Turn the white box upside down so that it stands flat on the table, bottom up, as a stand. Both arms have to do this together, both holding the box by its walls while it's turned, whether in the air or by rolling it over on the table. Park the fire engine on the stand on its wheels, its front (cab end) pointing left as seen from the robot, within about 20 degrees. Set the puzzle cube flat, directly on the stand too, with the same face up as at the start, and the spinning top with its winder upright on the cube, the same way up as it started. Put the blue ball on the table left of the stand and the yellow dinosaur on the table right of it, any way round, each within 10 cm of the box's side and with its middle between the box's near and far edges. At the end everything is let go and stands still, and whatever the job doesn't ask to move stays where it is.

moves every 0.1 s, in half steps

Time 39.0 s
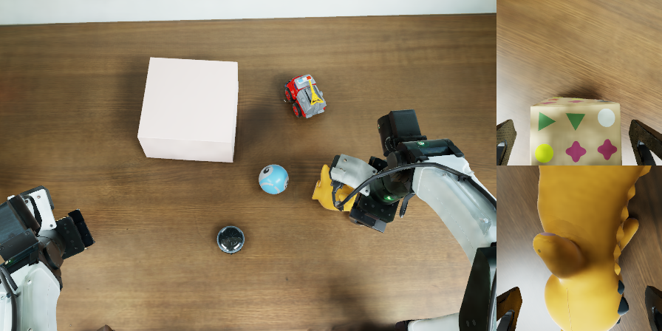C568 R558713316484599506543502590084 L412714301479587544590500543084

R490554506500502500495 L508544489493498496500
R491542500 L515538481491498495500
R490520502 L515528481493498496500
R491508504 L515526481493498496500
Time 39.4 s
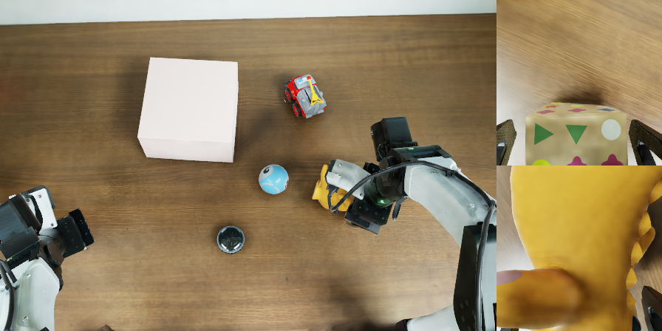C568 R558719315484599504544503590081 L412716302480588543590499543084

R492504503 L515526481493498496500
R494502503 L515526481493498496500
R494502503 L512520486495498497460
R495502502 L506510492496498498460
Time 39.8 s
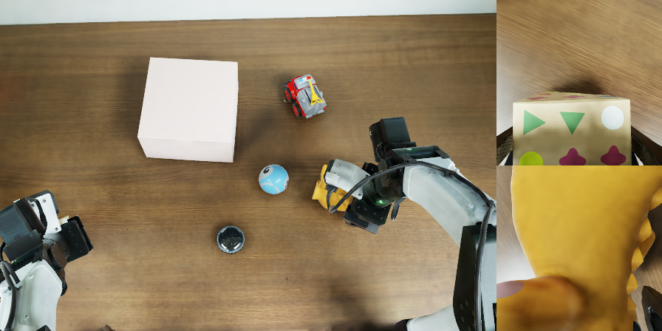C568 R557719316484599505544503590081 L413719300481589541590499544060

R497502501501500498460 L502504496500498500464
R500500500501500498460 L502504496500500500473
R502500501501500498460 L502492496499500502473
R502500501500500500466 L502480496498500499473
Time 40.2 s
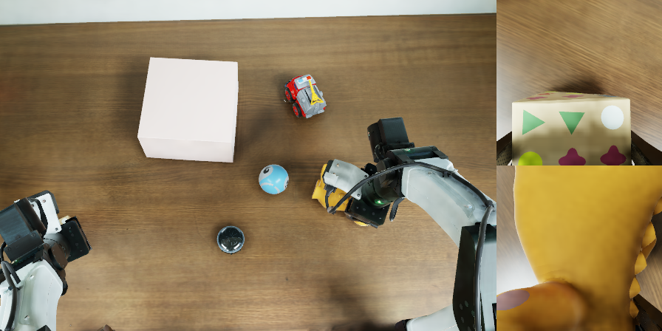C568 R557720316484599505544502590054 L413719299481589541590499544056

R502488501500500500466 L502452496
R502476501500500500466 L497424505
R501448503 L488396519508502506490
R501420507 L477374535517500511490
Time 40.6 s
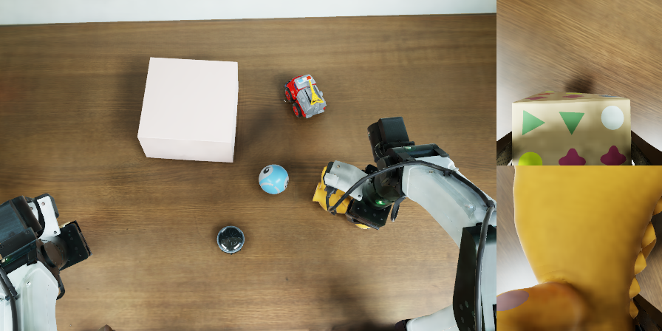C568 R557718313485599500544507590054 L416712296485593535590498545056

R500416518509500500490 L478400534517500511490
R498420535518500500490 L483434527513500509490
R498436530515500501490 L488460519510502507490
R498446521512500502490 L489466517509502505490
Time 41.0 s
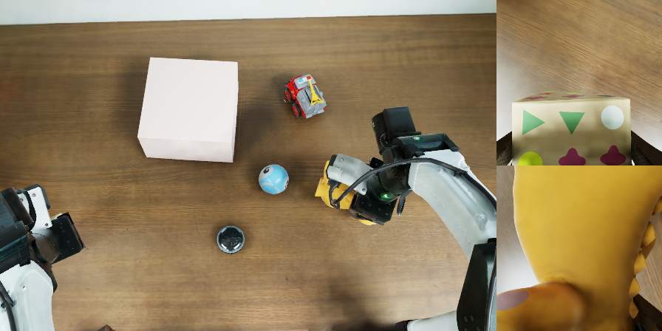C568 R557711314485599501544506590054 L415706297483591537590499545056

R499450520513500500490 L488464519509500505490
R499448520513500500490 L488464519511500506490
R499448520512500502490 L489470517509500505490
R500448522512500502490 L494480511505502503490
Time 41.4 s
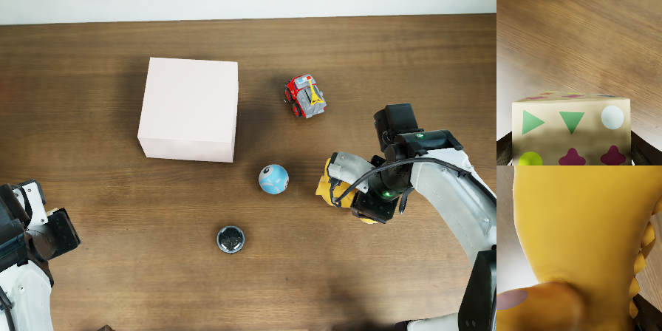C568 R557708314485599501544506590054 L414703299481590540590499545056

R501454521511500501490 L497490505
R501460521512500502490
R499464520513500500490
R500466518512500502490
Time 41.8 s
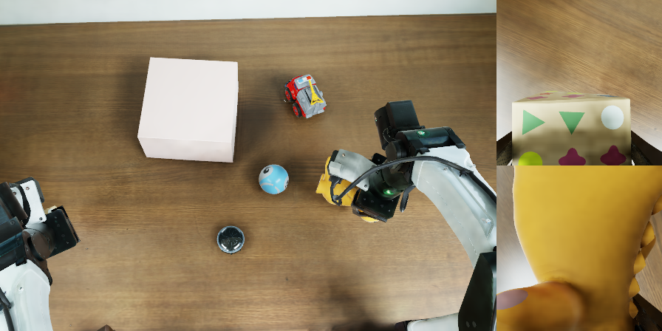C568 R557706314485599501544506590054 L413702300481589540590499544056

R500466518511500501490
R500466518511500501490
R501472516511500501490
R502482510507498499490
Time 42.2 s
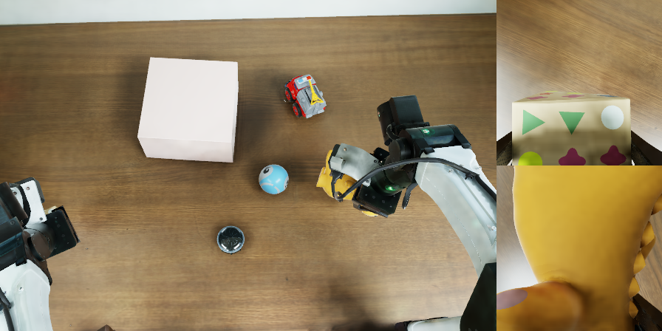C568 R556703316484599506544502590054 L413702300481589540590500544056

R501494503
hold
hold
hold
L515490524500504500490
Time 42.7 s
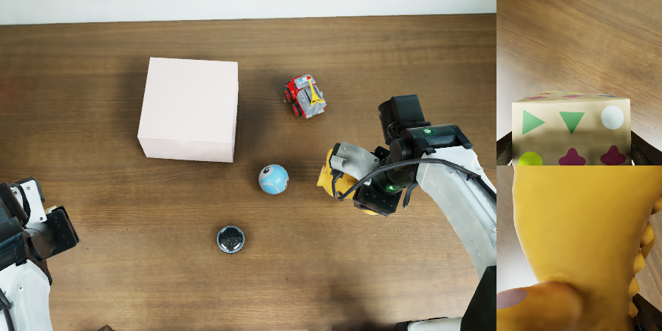C568 R557702317485599506544501590054 L414702300481589541590499543056

L530480547500508500490
L538476565500510500490
L541484564498506499490
L538488561496504500490
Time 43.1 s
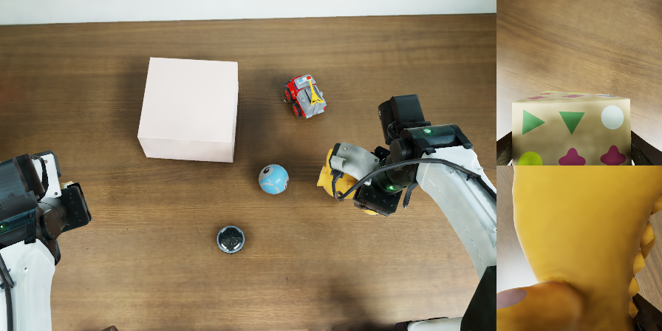C568 R557702317485599506544501590054 L421696311486588545594498533056

L523496539
L521496542496498500490
L526496550495500502490
L536492564495504502490
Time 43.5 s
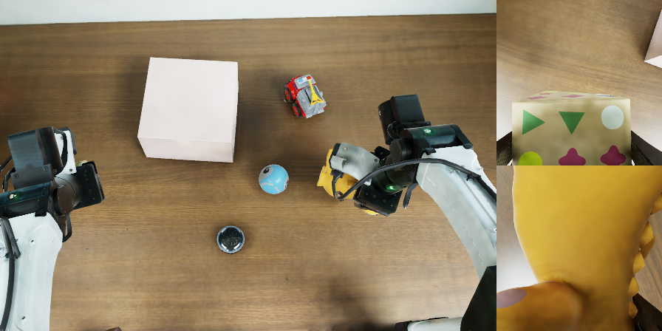C568 R557702317485599506543501590054 L427693320488588545596498528056

L522498543
R487490511500506500490 L522500543495500502490
R474480525498512499490 L526500550495502502490
R465474536498518499490 L537498567497506501490
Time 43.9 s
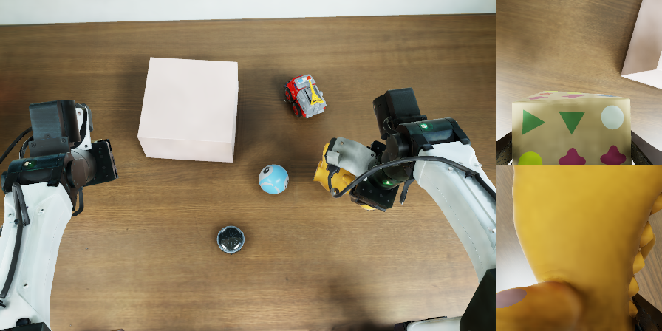C568 R554698319485599508544499590054 L433690330491589546597498522056

R476492524496520500490 L524504544
R471498530494524499490 L524506544495500502490
R460496538492530498490 L528504551495502502490
R445490553494532499490 L537500567496506503490
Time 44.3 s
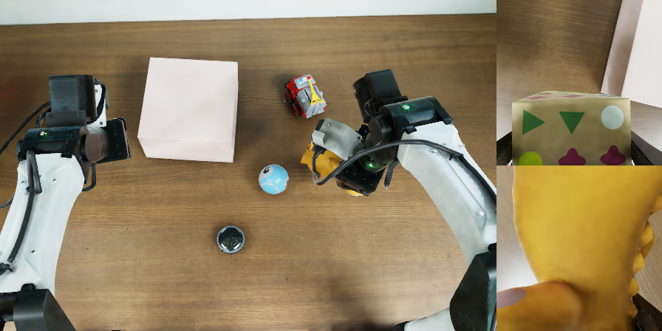C568 R547695325486599509551500586054 L439688339494588546599498517056

R461496540494530499490 L526506545496502503490
R461504540494532499490 L525506547495502502490
R455510547493534496490 L529506553494504503490
R444512556495536497490 L537504567496506503490
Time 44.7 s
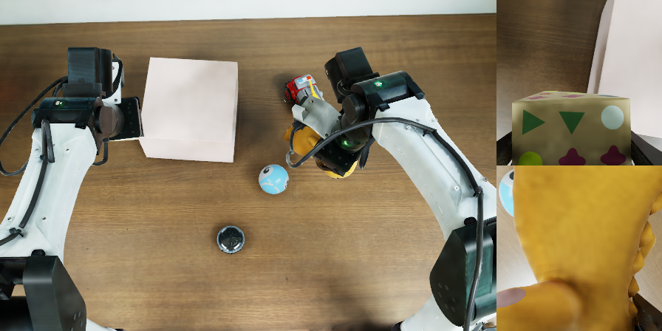C568 R538693333487599510560500580054 L445686348496589546599498512056

R458514541495530497490 L529510549496504503490
R463520541495532497490 L527510548496504503490
R458524546495534497490 L530508554494506503490
R444530559496536498490 L542506567495508504490
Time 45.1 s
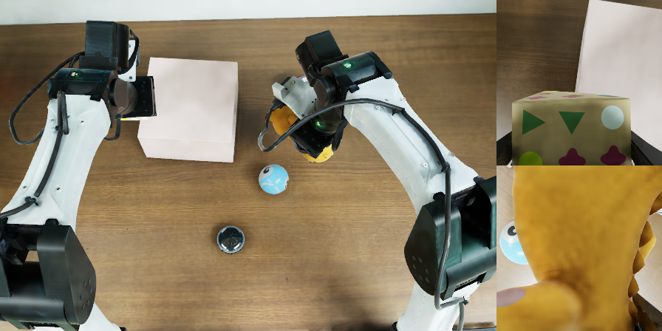C568 R530693341489599511570500572054 L451683357499589547600498506056

R461530540495530497490 L532512551496506503490
R464544538496530498490 L530514550496506503490
R465554541496534498490 L532514555494508503490
R459568548496536498490 L543514570496512503490
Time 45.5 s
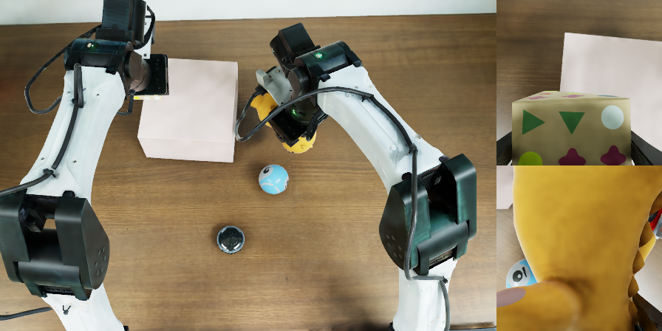C568 R522698348490599511578501562054 L456681367501588547600498502056

R467560537498530499490 L537522551496510503490
R478570529498530499490 L533538544494510503490
R484576526500530500490 L531550545494510503490
R485584524500530500490 L534556552495510502490
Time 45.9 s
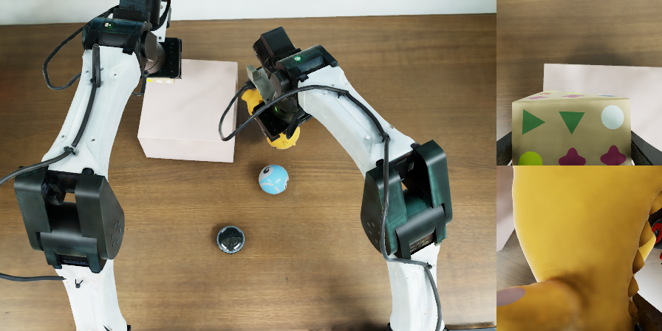C568 R517705354489598515585501552054 L461683376502588548600499497056

R495590509495524497490 L526568532492508503490
R503590495492518494490 L518568518493506501490
R510582489490512493490 L511560508
R511574488492508494490 L506558501
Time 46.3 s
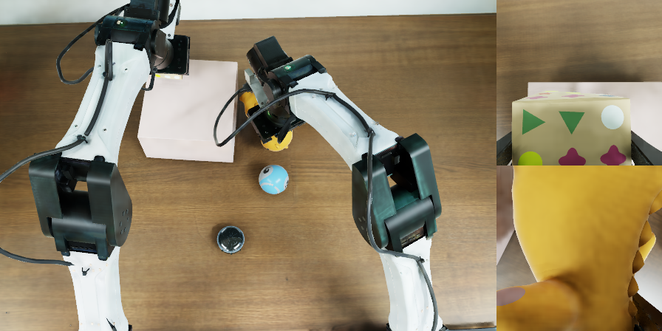C568 R515713355490598516588501547054 L464686380504587549600499494056

R511560488492506494490 L505564491489500503490
R512550486492506494490 L503564486487500504490
R511546488492506494490 L504558488489500503490
R511544488492506494490 L503556490489500503490
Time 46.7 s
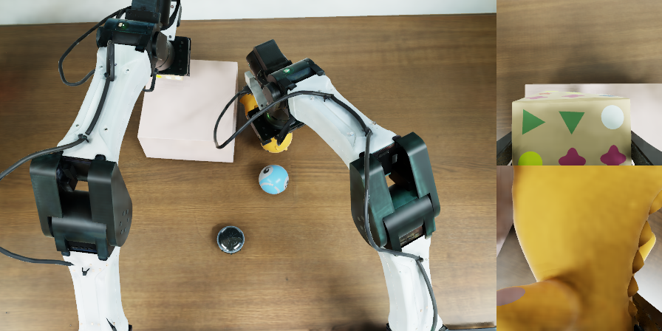C568 R515715355490598516589501546054 L464688380504587549600499494056

R511544488492504494490 L502556488487500502490
R511542488494504495490 L502552488489500503490
R511542488494504495529 L502552488489500503525
R511534488493504496529 L503544490489500503525
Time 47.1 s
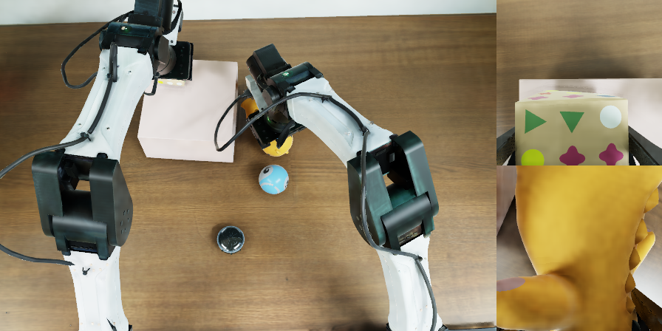C568 R516718354492599515589501545071 L464691380504588547600499493070

R508518493495504497522 L501528494492500503519
R504504497 L497514496
R503482499 L496494498
R502462501 L496478498
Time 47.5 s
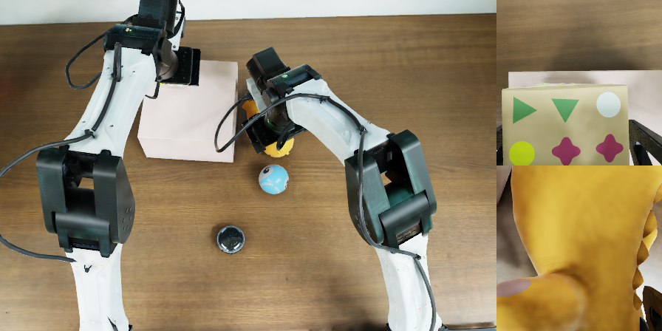C568 R516719353493599512590501544082 L465694378504590543600499493080

R500420504 L497446505
R494380515507500504500 L498416512507498499500
R502358526514500507500 L498394517510498498500
R513348532518500509500 L499390515510498498500
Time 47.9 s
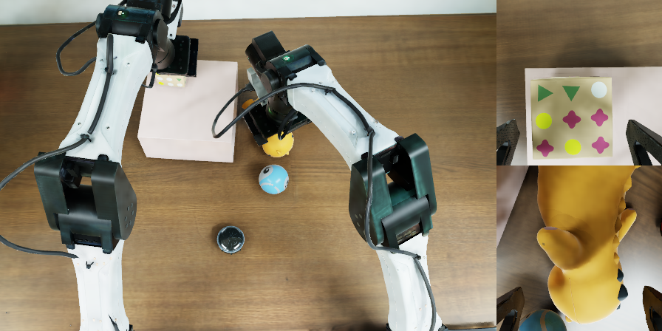C568 R517708352495600508590501544082 L464683377503591541600500493080

R536372535529502518500 L501426516509498500500
R551394545544504528500 L502462514507500499500
R575430537546504529500 L501488507
R583462523542502524500 L498494504
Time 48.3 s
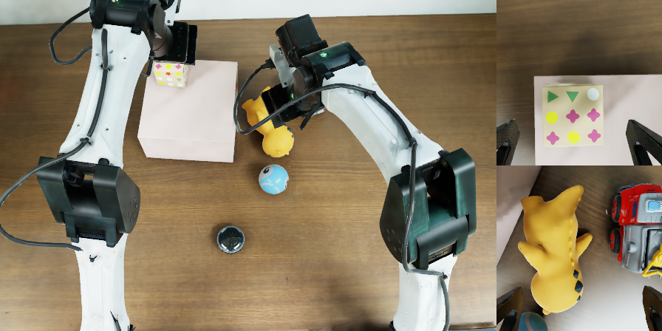C568 R525697360485594531592501540082 L465678379503590543600500493080

R554478505526498516500 L500488504
R541488499520496513500 L499482506
R534484509527494514500 L498486504
R536478510528496515500 L499494502
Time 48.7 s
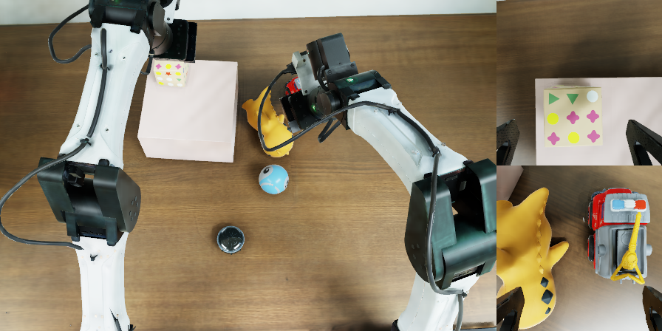C568 R532702362480588543592502539082 L465676379503590544600500493080

R535468507521496511500
R526468507520496508500
R517470511522496509500
R516472508520496508500
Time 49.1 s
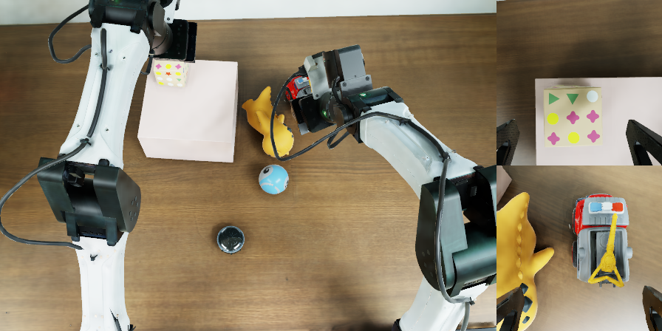C568 R535703363478584550592501539082 L465676379503590544600500493080

R519472507517496507500
R518470509517496507500
R516466513519496507500
R515468510520498508500
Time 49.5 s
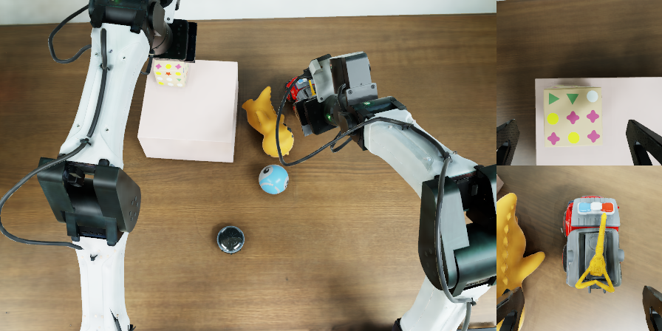C568 R537706365476580555592501538082 L465676379503590544600500493080

R512466506517498507500
R510464503512496504500
R507458504510496503500
R506456505512496504500
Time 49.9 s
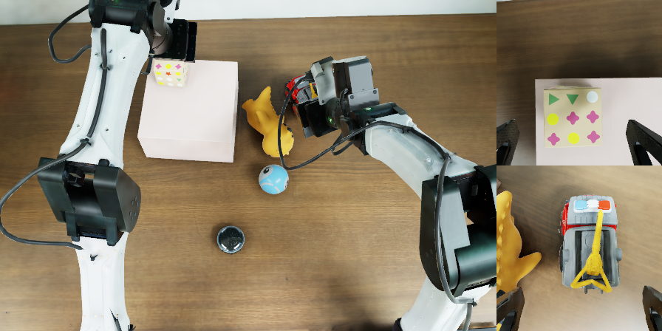C568 R538707365476579556592501538082 L465676379504590544600500493080

R506456505512496504500
R506456505511498506500
R506462505509498505500
R503478504505498503500
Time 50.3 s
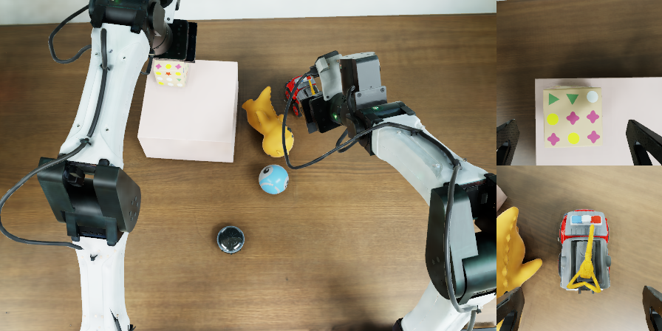C568 R539701366474576559592501539082 L465677379503590544600500493080

R500494500
hold
hold
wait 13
R494522520500504500500 L511500488
